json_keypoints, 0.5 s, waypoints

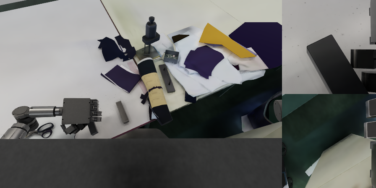R 380 -798 264, 8 40 -91, 81 51 30, 64, tips -106 -38 151, -135 -104 151, -114 -126 153, -51 -80 41, -35 -101 42. L 243 305 71, 18 19 -97, 70 -71 -1, 28, tips -109 53 144, -119 100 136, -88 107 136, -47 84 40, -29 104 40. Base. Head 0 61. Camera 38 2 763, 48 1 -88, 0 -100 -1
{"right": {"points": [369.9, -846.9, 373.3, 345.7, -819.7, 251.5, 413.6, -777.1, 276.4], "thumb": [-106.5, -38.5, 150.9], "index": [-134.8, -103.9, 151.3], "middle": [-114.3, -125.6, 152.8], "ring": [-51.5, -80.0, 41.3], "little": [-34.7, -101.3, 41.7]}, "left": {"points": [221.5, 282.5, 186.7, 259.6, 288.1, 70.5, 225.9, 322.4, 71.1], "thumb": [-108.7, 53.1, 143.8], "index": [-119.5, 99.6, 136.2], "middle": [-88.1, 107.4, 135.9], "ring": [-47.1, 83.9, 39.5], "little": [-28.8, 103.6, 39.6]}, "base": [0.0, 0.0, 0.000], "head": [0.000, 1.072]}

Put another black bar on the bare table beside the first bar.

{"right": {"points": [369.8, -847.2, 373.1, 346.8, -819.1, 251.7, 412.6, -777.7, 276.2], "thumb": [-106.4, -37.3, 151.5], "index": [-135.2, -104.3, 151.4], "middle": [-114.7, -126.0, 152.9], "ring": [-51.6, -80.1, 41.1], "little": [-34.9, -101.4, 41.2]}, "left": {"points": [230.8, 266.9, 149.9, 267.3, 272.1, 34.1, 242.7, 303.1, 34.4], "thumb": [-108.0, 52.5, 144.2], "index": [-119.0, 99.0, 136.5], "middle": [-87.7, 106.9, 136.2], "ring": [-47.1, 83.9, 39.6], "little": [-28.7, 103.5, 40.1]}, "base": [0.0, 0.0, -0.002]}
